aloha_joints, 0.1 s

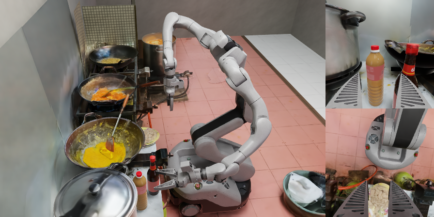R joints 70 -41 -136 -135 -8 11 56, 305 -105 244, -1 0 -100, -15 99 0, 59. L joints 90 37 -26 -84 -42 -15 -34, 454 520 199, 95 -17 -25, -17 -98 0, 104. Camera 534 1568 1382, -9 -82 -56, -99 11 0
[1.577, 0.653, -0.448, -1.466, -0.733, -0.259, -0.590, 0.86, 1.225, -0.707, -2.376, -2.357, -0.131, 0.198, 0.975, 0.49]

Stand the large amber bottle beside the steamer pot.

[1.488, 0.693, -0.428, -1.350, -0.740, -0.266, -0.674, 0.87, 1.225, -0.707, -2.376, -2.357, -0.131, 0.198, 0.975, 0.50]
